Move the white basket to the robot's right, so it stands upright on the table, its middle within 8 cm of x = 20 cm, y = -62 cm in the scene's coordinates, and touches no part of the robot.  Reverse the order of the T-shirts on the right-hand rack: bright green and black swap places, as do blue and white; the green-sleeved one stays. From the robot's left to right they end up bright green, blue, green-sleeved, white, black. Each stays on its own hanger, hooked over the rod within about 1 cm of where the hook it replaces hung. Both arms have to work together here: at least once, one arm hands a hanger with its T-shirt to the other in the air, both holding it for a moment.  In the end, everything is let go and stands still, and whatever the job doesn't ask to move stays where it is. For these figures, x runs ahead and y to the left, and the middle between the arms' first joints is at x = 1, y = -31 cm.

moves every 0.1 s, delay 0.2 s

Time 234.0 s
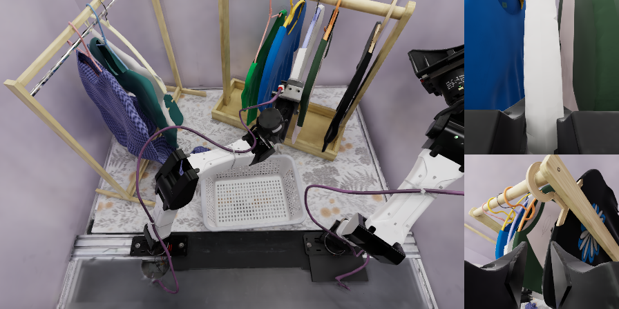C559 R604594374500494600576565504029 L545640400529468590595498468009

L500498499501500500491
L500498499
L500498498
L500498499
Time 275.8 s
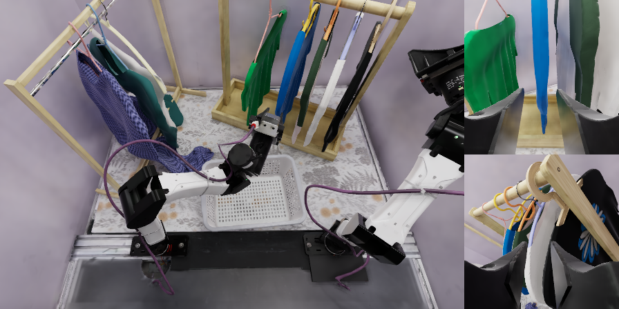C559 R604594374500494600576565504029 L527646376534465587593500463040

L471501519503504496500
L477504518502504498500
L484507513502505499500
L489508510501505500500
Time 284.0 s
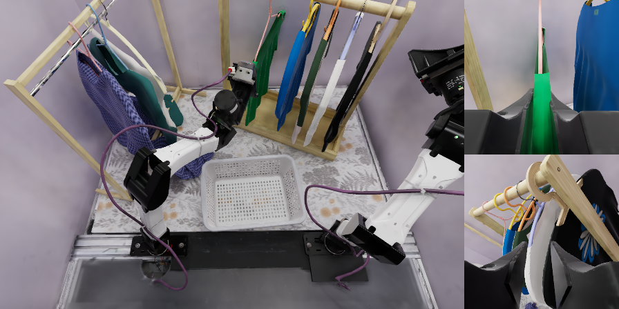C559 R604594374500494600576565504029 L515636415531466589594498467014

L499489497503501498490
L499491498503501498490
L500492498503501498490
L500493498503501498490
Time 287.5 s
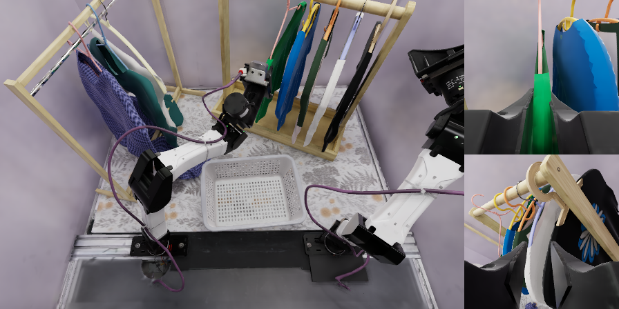C559 R604594374500494600576565504029 L526627406534459585592493461014

L512535509496498506490
L512537509497498506490
L511538509497498506490
L510536508497498505490
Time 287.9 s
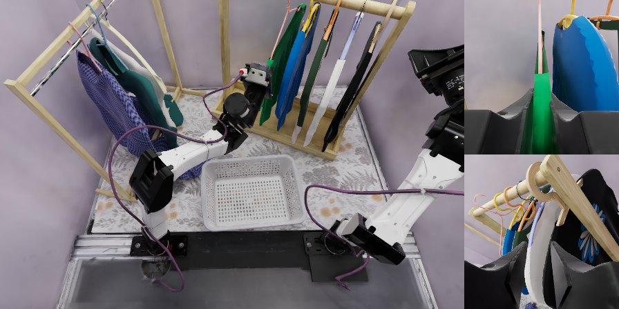C559 R604594374500494600576565504029 L526628407534460585592493461014

L510535508496498506490
L509535507496498506490
L509536508496498507490
L509536508496498507490
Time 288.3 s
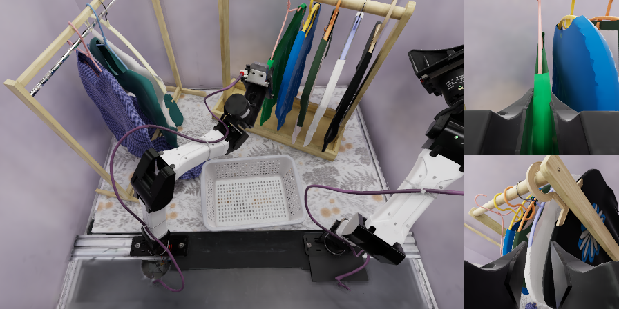C559 R604594374500494600576565504029 L527628407533459585592493461014

L510536508496498507490
L509534507495498507490
L507525504496499505490
L503510500
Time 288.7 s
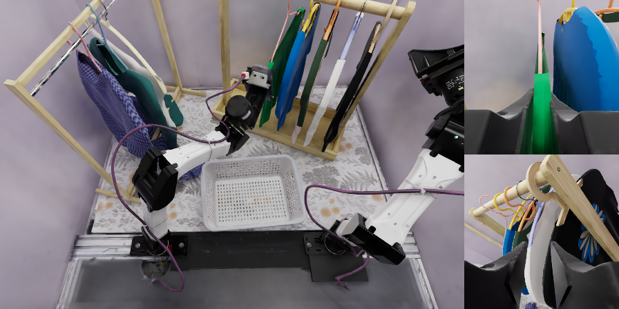C559 R604594374500494600576565504029 L528635409534462586592495462014

L501505500
L501504500
L501504500
L501504500
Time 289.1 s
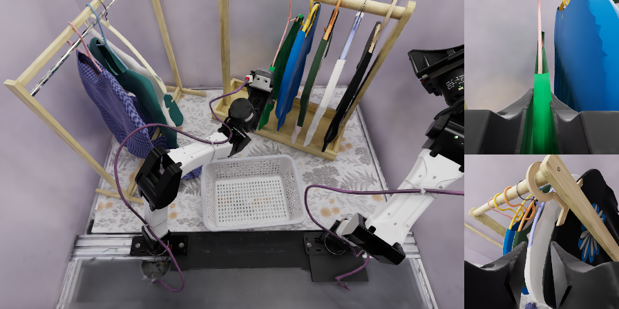C559 R604594374500494600576565504030 L529637409534463586593496462014

L501504500
L501504500
L501504500
L501504500
L501504500
L501504500
L501504500
L500503500
L501503501
L501503501
L501503500
L500503500
L500503500
L500503501
L500502500
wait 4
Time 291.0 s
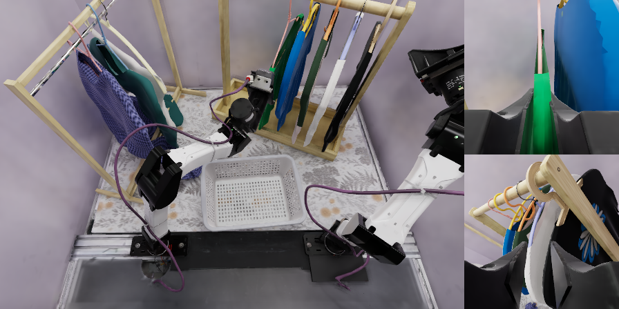C559 R604594374500494600576565504029 L529637409534463587593496462014

hold
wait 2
L500501500500500500523
L501501500500500500523
L500500500500500500521
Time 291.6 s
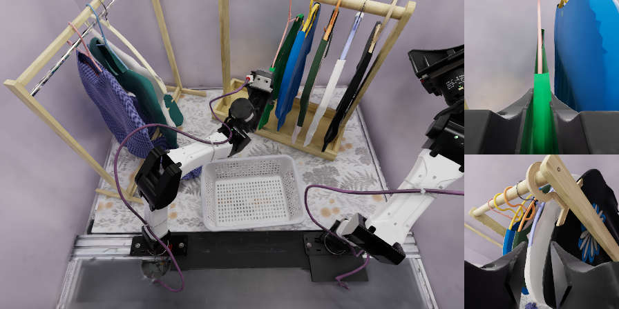C559 R604594374500494600576565504029 L529637409534464587593497462014

L499490499503500497500
L498485499504500496500
L498484499504500495500
L499485499504500496500
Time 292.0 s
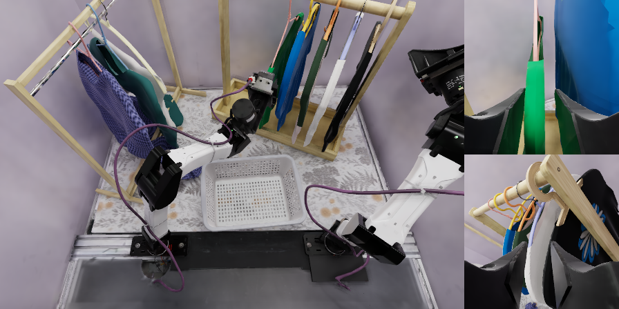C559 R604594374500494600576565504029 L529642409535468588593499462036

L494489491504499496500
L490496484503498497500
L484505472502498498500
L478511464
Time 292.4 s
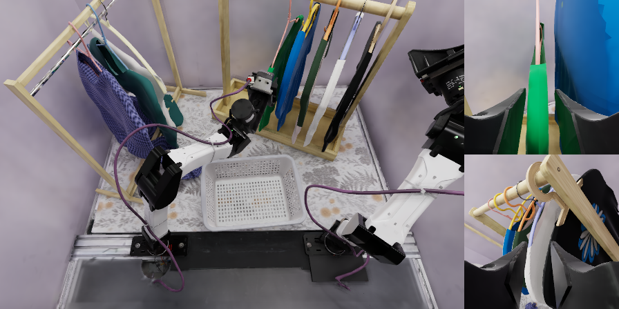C559 R604594374500494600576565504030 L529640408534465587593497462036

L479504467502497499500
L477501467502497498500
L477503467502497498500
L477510470501496499500
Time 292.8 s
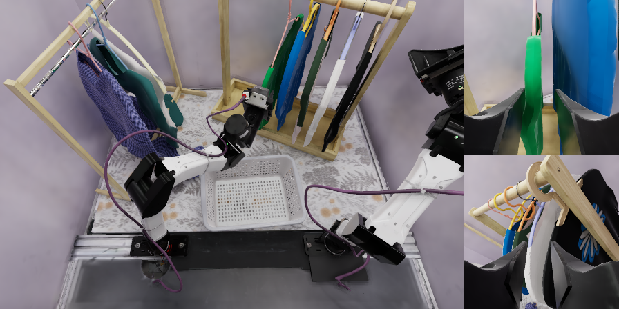C559 R604594374500494600576565504030 L525644397536465587592498461036

L478512467501496499505
L479512466501495500505
L480513469500495501500
L494502477501496500500
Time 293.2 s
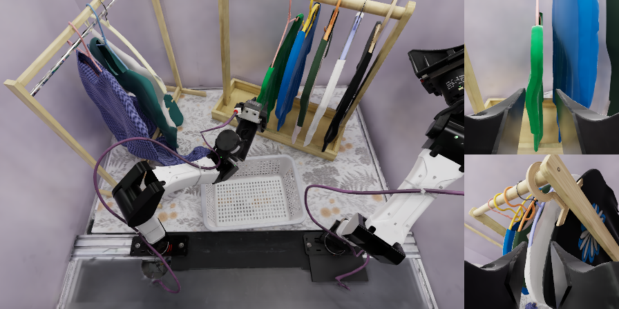C559 R604594374500494600576565504030 L519648387534465587593498462040

L506494486501497499500
L513494493501498499500
L516495496
L516497499
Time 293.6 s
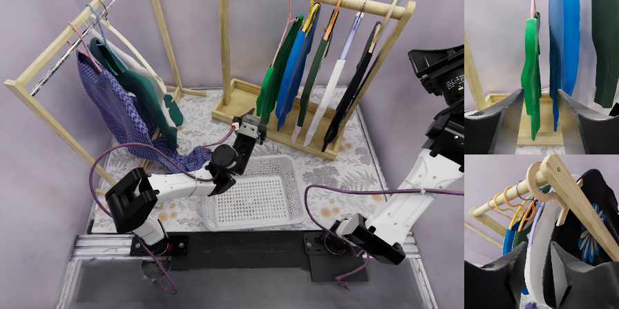C559 R604594374500494600576565504030 L520647379534463586592497462040

L514500501500498502500
L512501503
L511500504
L511500503500499501500
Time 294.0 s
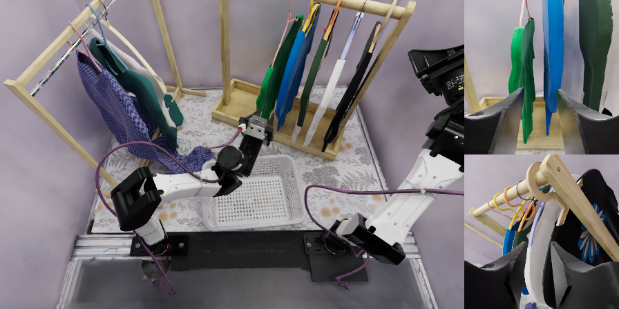C559 R604594374500494600576565504030 L525645377534461586592497461040

L512501502
L512502502
L510503503
L507504504
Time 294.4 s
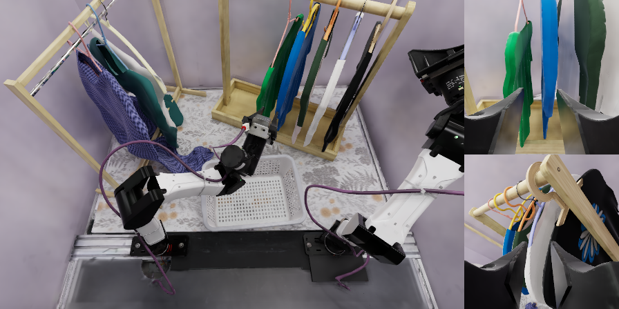C559 R604594374500494600576565504030 L527643377535460585592496461040

L504505504499499502500
L504506504499499502500
L504506504499499502500
L504506504499499502500
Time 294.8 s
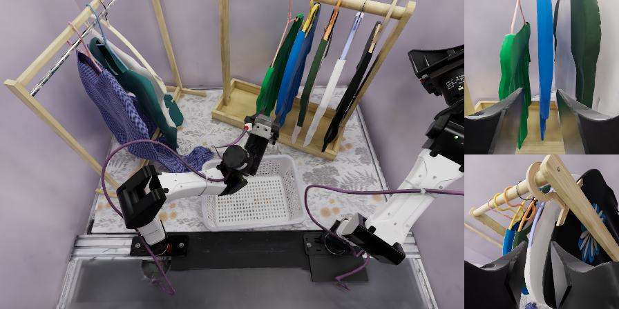C559 R604594374500494600576565504030 L528643377535460585592496461040

L503505504499499502500
L501503503
L500501502
hold
L500502501
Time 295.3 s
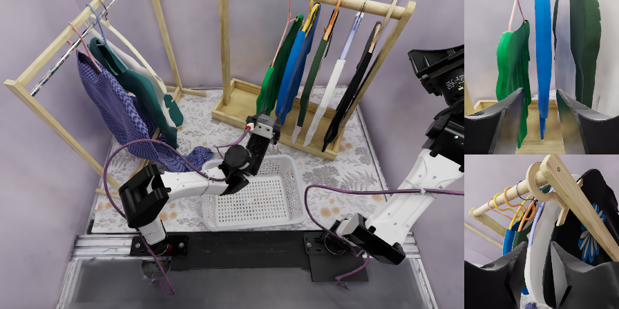C559 R604594374500494600576565504030 L529644377535460585592497461040

L500503501
L500503501
L500502501
hold
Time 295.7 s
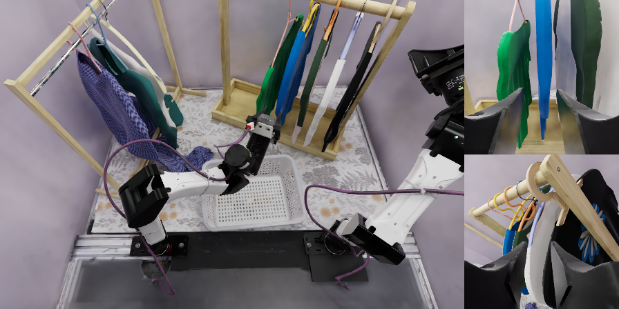C559 R604594374500494600576565504030 L529644378535461585592497461040

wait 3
L504497506
L509494513
L514490522
L516489527
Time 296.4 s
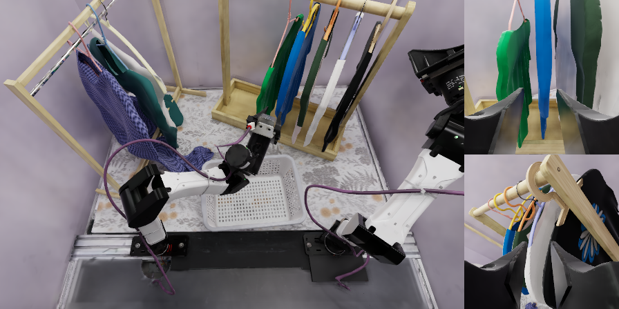C559 R604594374500494600576565504030 L530644379534461586592497462040

L518489528
L520489527501503500500
L521488527500504500500
L520489527500504500500
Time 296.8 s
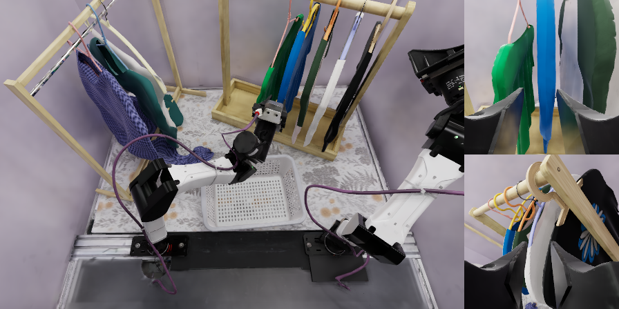C559 R604594374500494600576565504030 L534639388531461587594498465040

L516492520499504500500
L513493517499504500500
L512495513499504500500
L511495511500504499500
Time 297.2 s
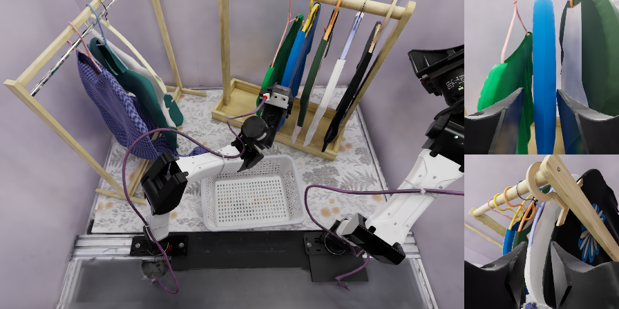C559 R604594374500494600576565504030 L537636397531461587594498466040

L509496510500503499494
L508497509499503499494
L508496508499503499495
L507496504500504499500
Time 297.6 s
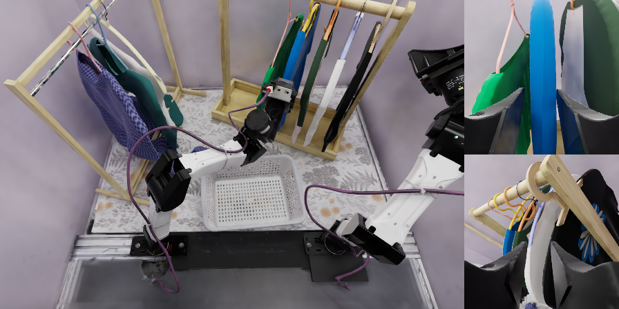C559 R604594374500494600576565504030 L539635400531461587594499466035

L506496505500503499500
L506497505500503499500
L507495507500503498500
L506496506500503498500
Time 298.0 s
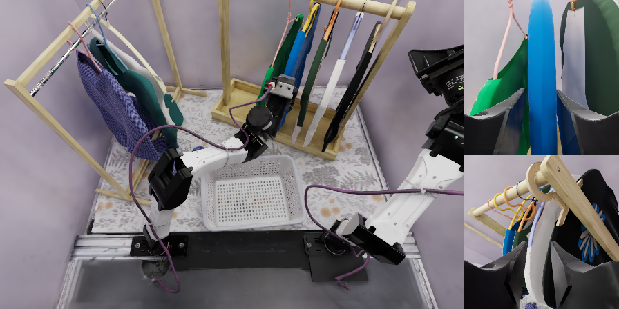C559 R604594374500494600576565504030 L540634402531461587594499466035

L504497504500503498500
L504498502500503498500
L504498500500503498500
L504498500500503498500
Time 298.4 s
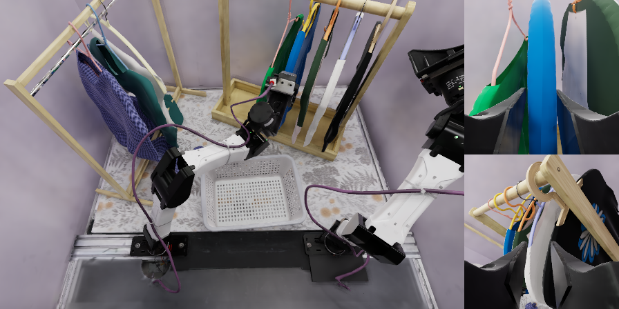C559 R604594374500494600576565504030 L541634404531461587594499466035

L503498499500503498500
L503498499500503498500
L503498499500503498464
L502498500500502499464
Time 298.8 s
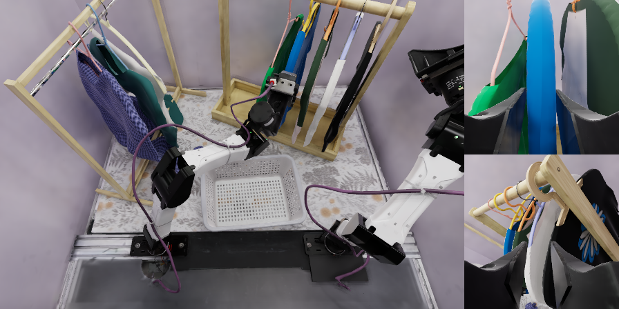C559 R604594374500494600576565504030 L541634404532462587594499465035

L501498500500501499477
L500498500500500500487
L499499500501500500487
L499499500501500500487
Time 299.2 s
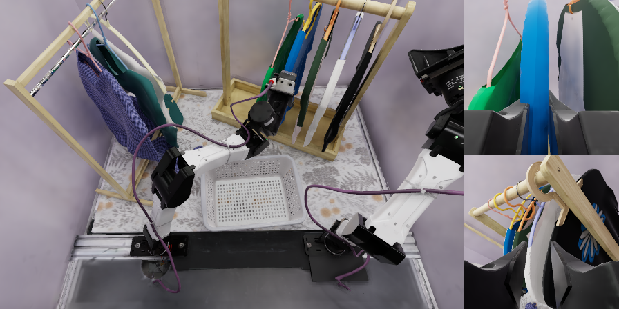C559 R604594374500494600576565504030 L542633404533462586593497463013

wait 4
L499495498
L498491497
L497487496
L496483495500500501490
L496483495
L496484495
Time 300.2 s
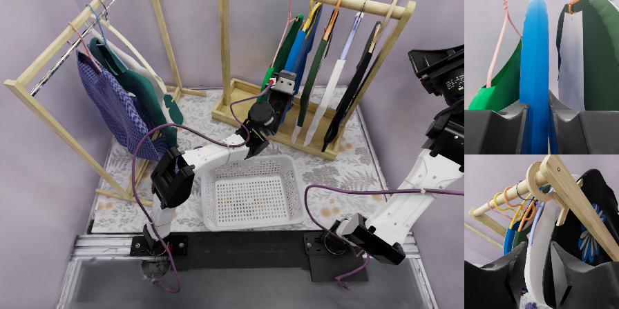C559 R604594374500494600576565504030 L542633404533462586593498463013

L496486494
L496486494
L496487494
L496487494
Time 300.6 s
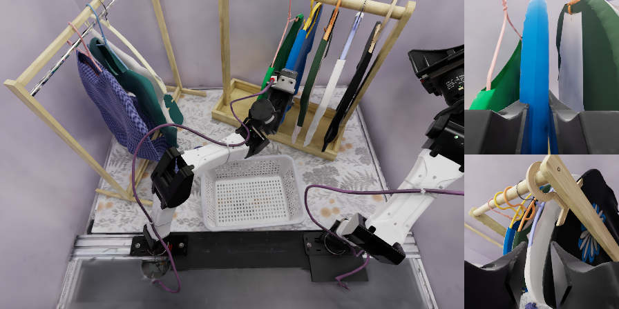C559 R604594374500494600576565504030 L542633404534463587593499463013

L496489495
L497490496
L498490496502500498490
L498491497503500497490
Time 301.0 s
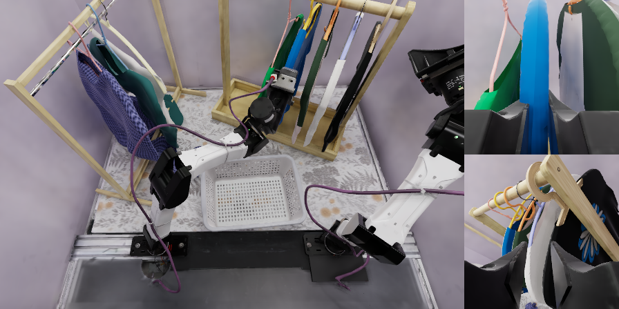C559 R604594374500494600576565504030 L542632404534465587593500463013

L498491497502500497490
L499491497502500497490
L499491497502500497490
L498492497502500497490
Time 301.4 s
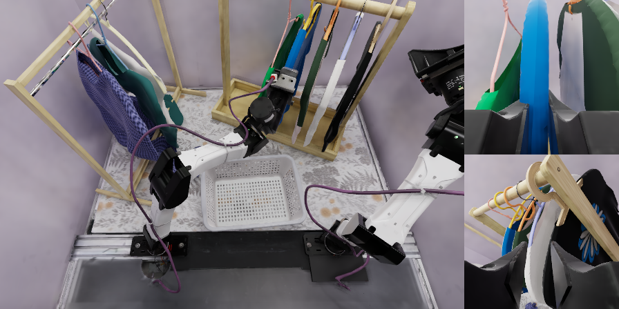C559 R604594374500494600576565504030 L542632404534465587593500463013

L498492498502500497490
L497493499502500497490
L498495500
L499498501
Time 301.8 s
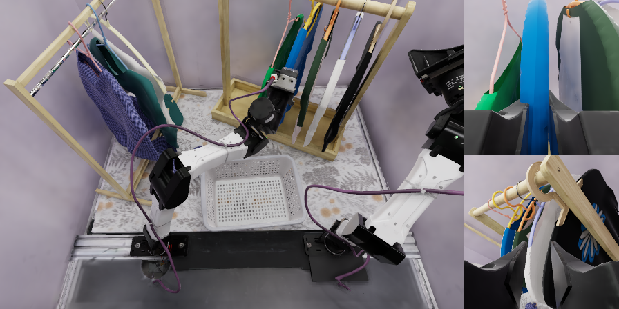C559 R604594374500494600576565504030 L542630403534463586593499463013

hold
L500503501
L500503501
L500503501
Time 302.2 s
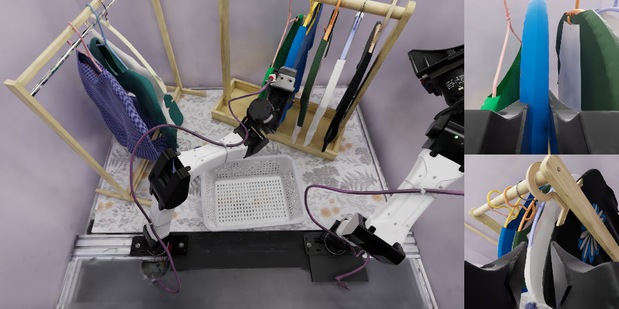C559 R604594374500494600576565504030 L541629403533461586593498463013

L500503501
L500503501
L500503501
L500502501
L500503501
L500502501
L500502501
L500502501
L500502501
L502502500
L504501500499499502490
L506500499
L508499498
L508500498
L508503498
L507504499
L507504499
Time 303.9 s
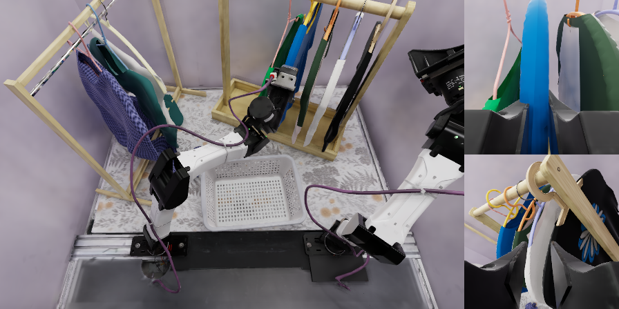C559 R604594374500494600576565504030 L541628402533462586593498464013

L507507500499501501490
L508510500
L507512501
L507515501
L507518501498501502490
L508521501
L508521501
L508521501
L508521501498501502490
L508521501498501502490
L507519502498501502490
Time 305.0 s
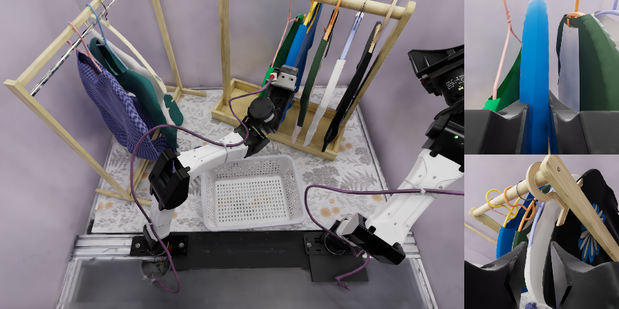C559 R604594374500494600576565504030 L541628402533461586593498464013

L507515502
L505511502
L504508502
L502505501
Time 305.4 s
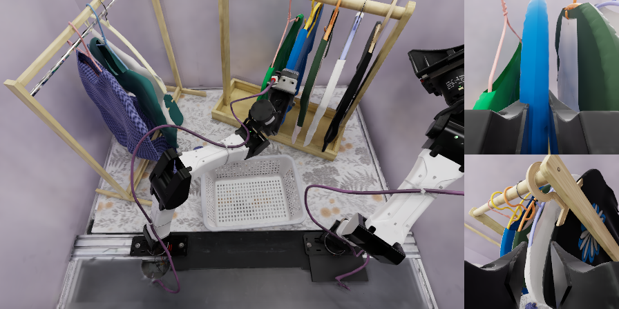C559 R604594374500494600576565504030 L542631402534463586593499463013

hold
hold
hold
hold
